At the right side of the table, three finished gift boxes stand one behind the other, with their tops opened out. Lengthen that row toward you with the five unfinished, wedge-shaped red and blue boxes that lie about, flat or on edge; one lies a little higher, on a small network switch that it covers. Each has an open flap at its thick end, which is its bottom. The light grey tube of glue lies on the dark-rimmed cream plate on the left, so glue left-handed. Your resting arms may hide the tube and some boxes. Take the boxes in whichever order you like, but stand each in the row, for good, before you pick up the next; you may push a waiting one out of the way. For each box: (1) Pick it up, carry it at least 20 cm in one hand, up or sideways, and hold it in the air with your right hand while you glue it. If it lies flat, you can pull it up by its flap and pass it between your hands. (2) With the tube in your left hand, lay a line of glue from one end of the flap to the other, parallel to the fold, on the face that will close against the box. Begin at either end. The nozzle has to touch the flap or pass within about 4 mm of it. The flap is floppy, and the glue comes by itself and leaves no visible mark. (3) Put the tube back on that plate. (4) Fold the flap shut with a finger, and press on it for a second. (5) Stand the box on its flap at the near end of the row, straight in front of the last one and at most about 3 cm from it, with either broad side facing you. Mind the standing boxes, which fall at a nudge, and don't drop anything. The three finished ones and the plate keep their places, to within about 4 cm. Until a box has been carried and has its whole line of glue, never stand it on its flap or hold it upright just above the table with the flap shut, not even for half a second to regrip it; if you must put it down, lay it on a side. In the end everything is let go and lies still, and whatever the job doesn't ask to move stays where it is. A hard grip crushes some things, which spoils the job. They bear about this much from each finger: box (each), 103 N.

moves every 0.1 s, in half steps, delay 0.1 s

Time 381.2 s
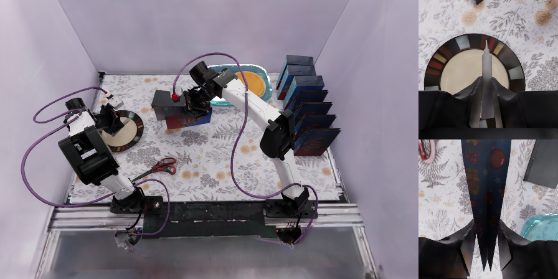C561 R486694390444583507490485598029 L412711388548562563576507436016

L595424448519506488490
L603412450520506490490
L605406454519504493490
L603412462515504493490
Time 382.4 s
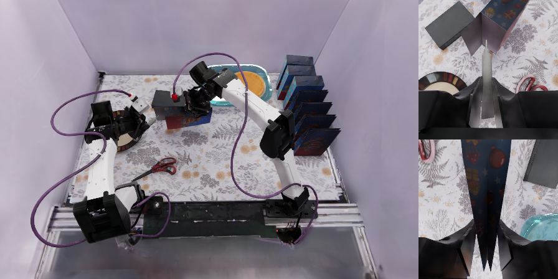C561 R486694390444583507490485598029 L445690375557551564570510430016

L493484511509496504490
L493484511509496504490
L492484510509496504490
L492484510509496504490
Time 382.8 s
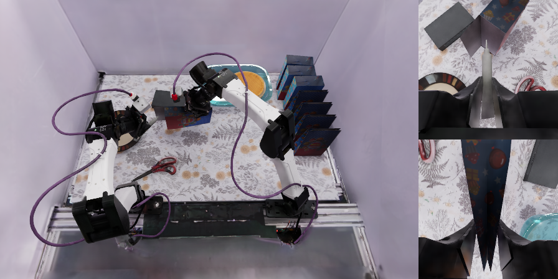C561 R486694390444583507490485598029 L445690375557550565571510430016

L494486509509498504490
L494490506507498503490
L496494505
hold
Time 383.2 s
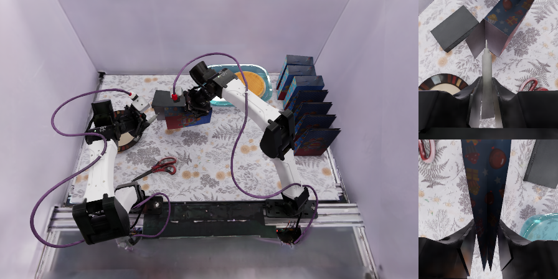C561 R486694390444583507490485598029 L444689376556549567571513431016

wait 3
L499496506
L497494511
L495490515
L494486520500500500490
L495480522
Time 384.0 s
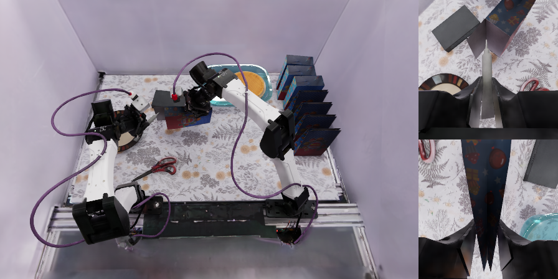C561 R486694390444583507490485598029 L444689377555549567571513431016

L496478521
L497480518503502501490
L498480515
L497478514
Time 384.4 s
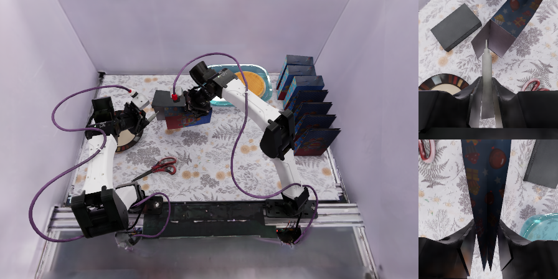C561 R486694390444583507490485598029 L444689379556550566572512431016

L499482510
L498496513497500499490
L495508515492500498490
L495520519486500497490
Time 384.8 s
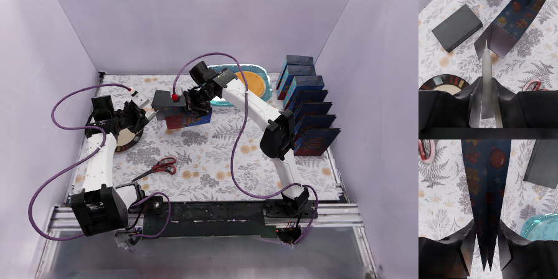C561 R486694390444583507490485598029 L443689380556551566572511431016

L492524521486500497490
L494526520486500497490
L494524520486500497490
L494524520486500497490
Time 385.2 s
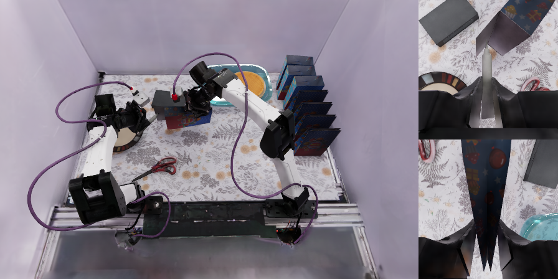C561 R486694390444583507490485598029 L443697382557557559572501430016

L493524523486500497490
L492524521486500497490
L492524521486500497490
L494526520486500497490
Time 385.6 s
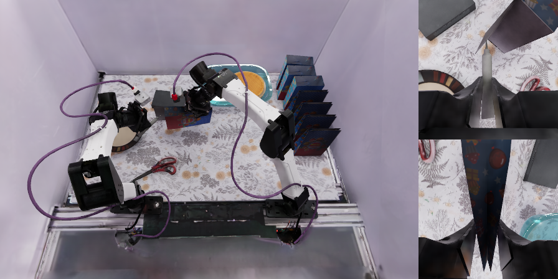C561 R486694390444583507490485598029 L443702384558560554572493431016

L494526520486500497490
L494514518492500498490
L494512518493500497490
L496508517494500499490
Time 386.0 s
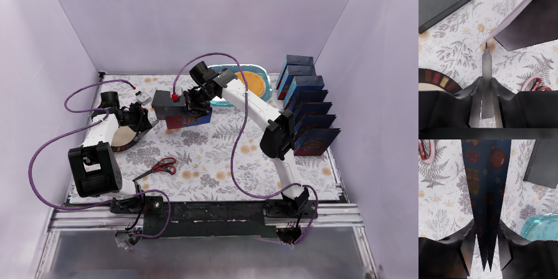C561 R486694390444583507490484598029 L442708385559564549572486432016

L494510518493500497490
L495506515
L497504514496500498490
L497502514496500498490
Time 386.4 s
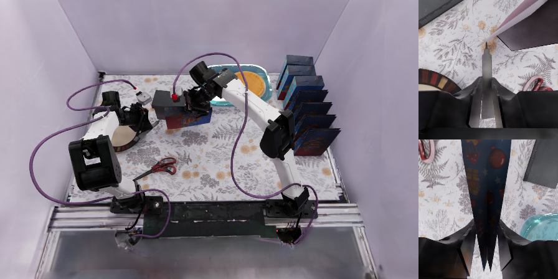C561 R486694390444583507490484598029 L442711386560565547572483432016

L497504514
L497508514493500497490
L497504511
L497498511
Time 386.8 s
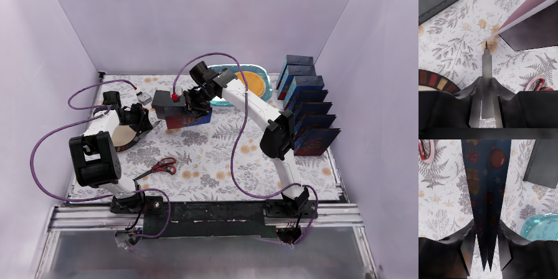C561 R486694390444583507490484598029 L442713387560566545571481433016

L498494508
L498490508
L499492506
L499492506
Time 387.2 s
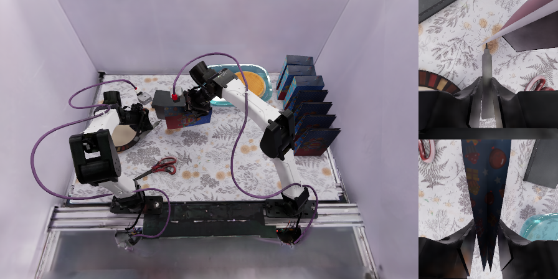C561 R486694390444583507490484598029 L441714388560566545571480433016

L498492504
L501494502
L502496499
hold
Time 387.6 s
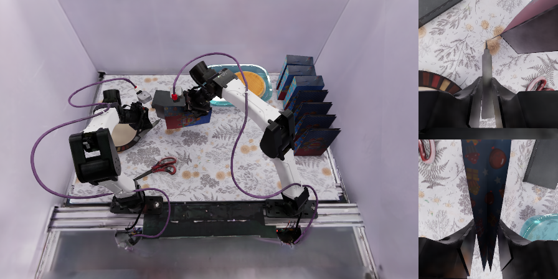C561 R486694390444582507490484598029 L441713389560566545572481433016

hold
hold
hold
hold
L492500479502504499490
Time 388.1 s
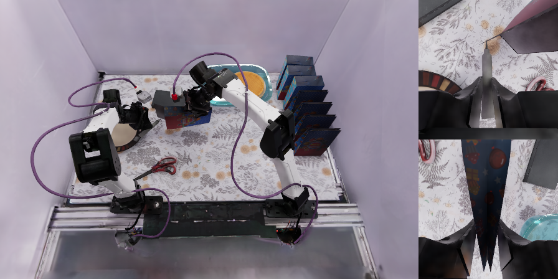C561 R486694390444582507490484598029 L441713389560567544572480433016

L484504458503508501490
L456506455505506504490
L435508456509506506490
L440512460509506506490
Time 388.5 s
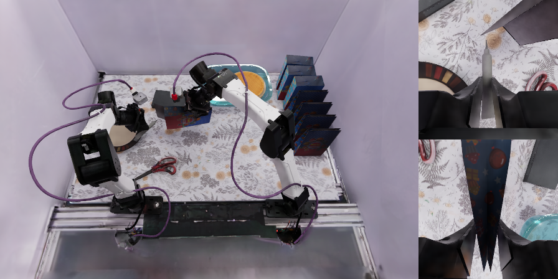C561 R486694390444582507490485598029 L434712386559566546573482434016

L439518481507506507490
L442518501506508506490
L433520518506506506490
L446516519506506506490
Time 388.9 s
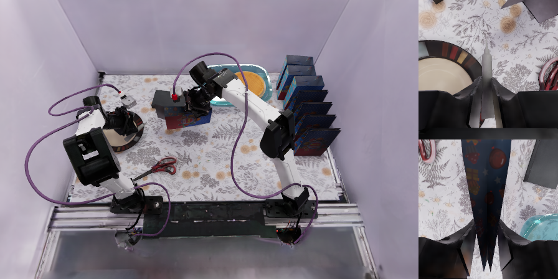C561 R486694390444582507490485598029 L423714385556567549574486435016

R510500496500490500490 L444512520510504508490
R521500492501480497490 L444508523512504509490
R528502488501472497490 L427510531514500510490
R524498485500472500490 L435510528511500510490
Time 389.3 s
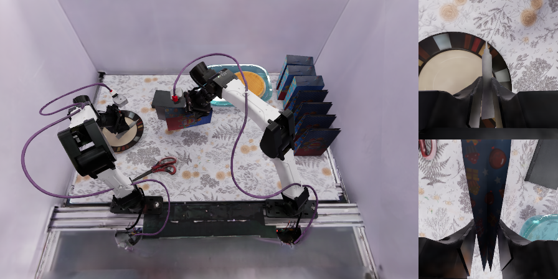C561 R487695389445583505486484598029 L414715389553567552576491435016

R537494487500468500490 L437520527513500513490
R547488485498464501490 L436528530515498517490
R546484483499464503490 L440532528515498517490
R552482482499460503490 L456552520512498512490
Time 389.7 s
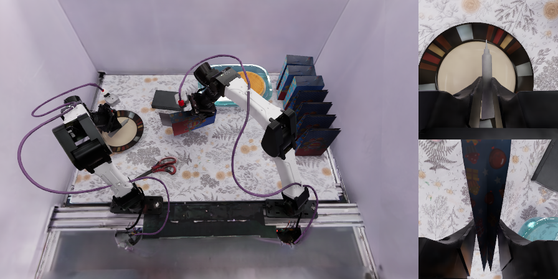C561 R494696388448585497471485594029 L403719393548567557578497438016

R557482481499456503490 L477570509507502507490
R552482482499460503490 L494574501503504505490
R547482485498466504490 L505576490498504501490
R529480487499476506490 L507552489
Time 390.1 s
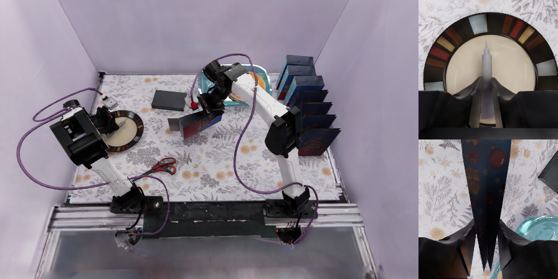C561 R501696388450586490457486589029 L400726394546567558579499438016

R513478487500482507490 L503530493
R500476488501488509490 L503520493
R496476490499492510490 L504518491
R495476491498496508490 L505518490
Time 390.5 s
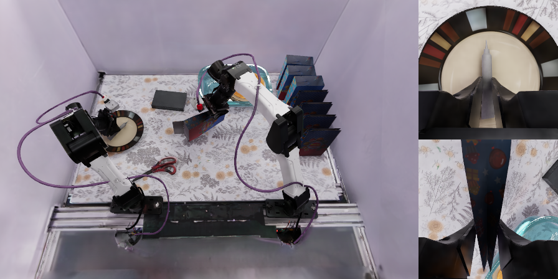C561 R504696388451586486450485586029 L400728395546567558579500438016

R495478491498496508490 L507520489
R497480495500498507490 L507518489498502501521
R497482499501500506490 L505512492498502501521
R499486503 L501506497498500501520
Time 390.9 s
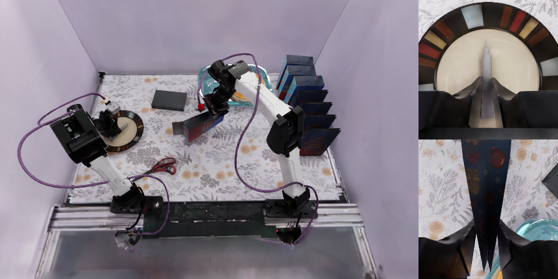C561 R504694386449585484449485585029 L401731393547567558578500437034

R499492503
hold
R499504503
R499506503
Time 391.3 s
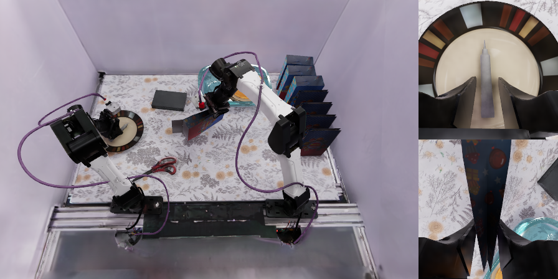C561 R503693386448584485450483585029 L401731393547567558578500437036

R498506501 L506482491496500498500
R500506500 L511462484492502495500
R500506500 L524436483495508496510
R500506500 L535408488502516499510
R500506500 L536396494509518504508
R500506500 L554398492511526503511
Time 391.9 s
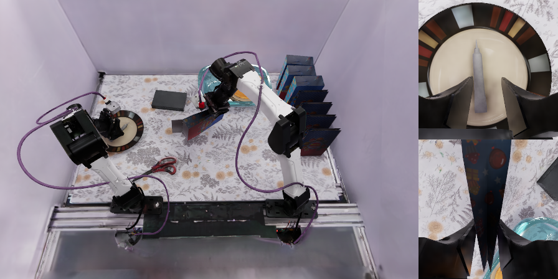C561 R503693386448584486450483585029 L403724391549568555576497435046

R500506500 L575410484510532501511
R500506500 L591416479508536498508
R500506500 L574430483508530498500
R500506500 L573428481510528496510
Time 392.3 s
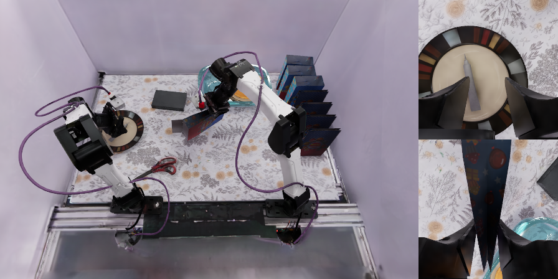C561 R503693386448584486450483585029 L413716388555568548566500425056

R500506500 L573426478510530496510
R500506500 L586420473510534496508
R501506502 L575428480510530496500
R501506502 L573426478510530496511
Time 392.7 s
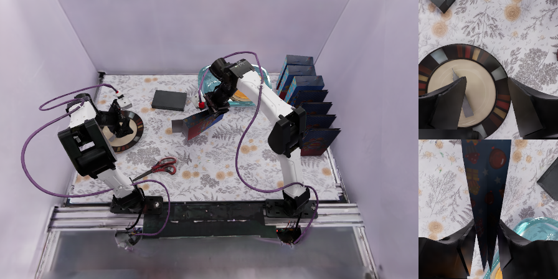C561 R503693386448584486450483585029 L422709385561567542555502416066

R503506501 L574428475507530496511
R500506500 L586422473507534496509
R500506500 L572430476507528496500
R502506499 L574428475507528496511
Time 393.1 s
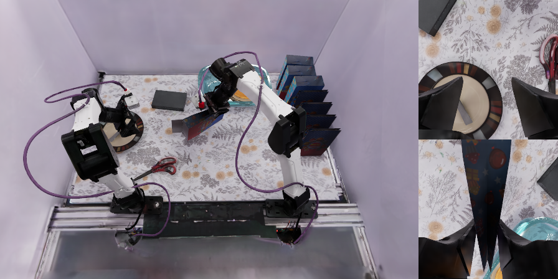C561 R503693386448584486450483585029 L431702383566567534542504409077

R503506501 L574428475505528497511
R503504501 L585420474505532497508
R502504499 L572430476507526496500
R502504499 L570430473507526496500
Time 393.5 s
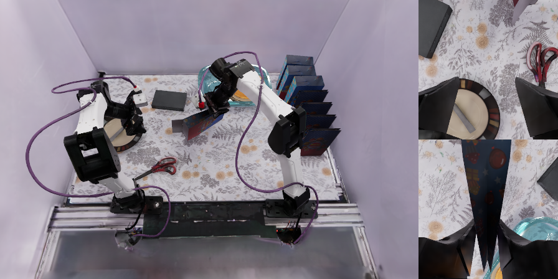C561 R504693387448584486450483585029 L441695381570567525529506404088

R500504500 L571430470506526494500
R500504500 L583422470507532496500
L570432473507526496500
L565436472506524494500
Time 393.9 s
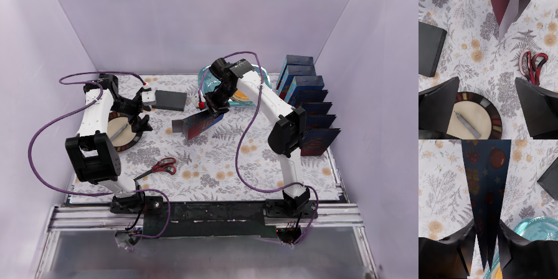C561 R504693387448584486450483585029 L450689379573566517516508402088

L557444470506520494500
L559442473507520493500
L559446473507520493500
L548448475506516494500
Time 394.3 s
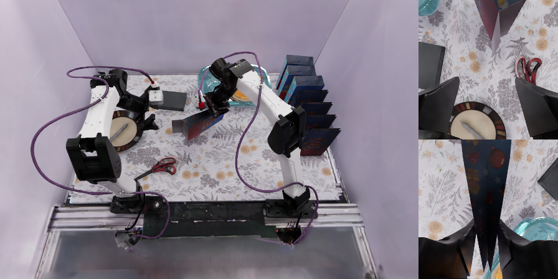C561 R504693387448584486450484585029 L456685377574566512508510401088

L536454478506512494500
L531460478503508493500
L530464477503508493500
L532466476503508493500
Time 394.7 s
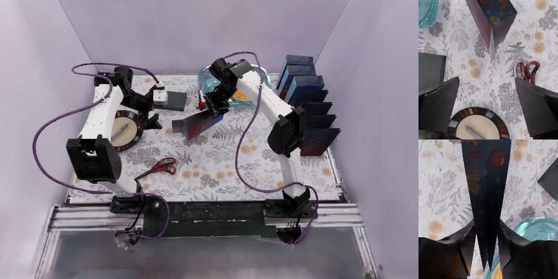C561 R504693387448584486450484585029 L460683376575566509502511401088

L533464477503508493500
L533464477503508493500
L530464479503508493500
L523466481503504493500
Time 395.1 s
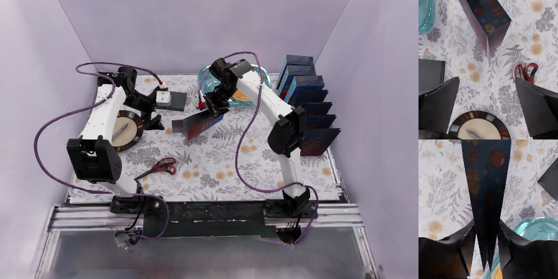C561 R504693387448584486450484585029 L463682375575566506498512401088

L518466484503502493500
L516468483503502493500
L516468483503502493500
L515470486503502493500
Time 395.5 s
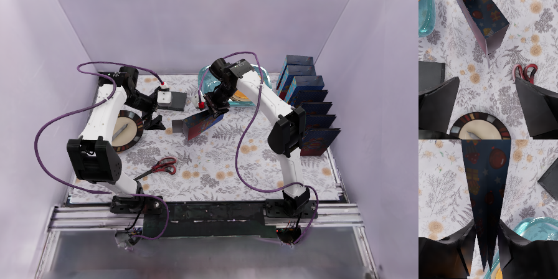C561 R504693387448584486450484585029 L464682374575566506498512401088

L515470486503502493500
L513472487503502493500
L510480489
L505492492
hold
